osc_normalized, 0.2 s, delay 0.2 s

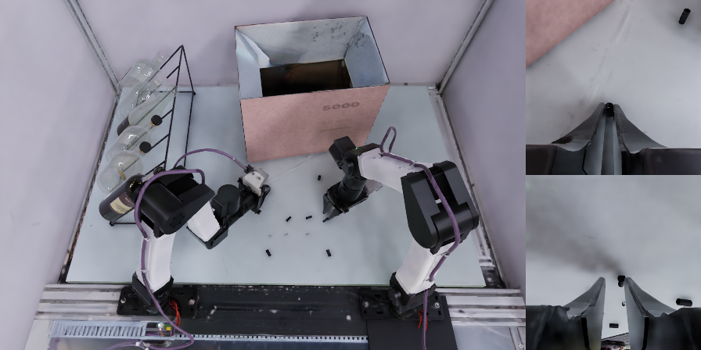R 247 -148 19, -4 10 -99, -83 -55 -2, 19. L 325 33 22, 75 -62 -23, -64 -77 0, 8. Camera -183 9 954, 51 3 -86, 2 -100 -3

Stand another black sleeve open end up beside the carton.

[-0.001, 0.003, -0.001, 0.000, 0.000, 0.000, 0.54, 0.001, 0.005, 0.000, 0.000, 0.000, 0.000, 1.00]
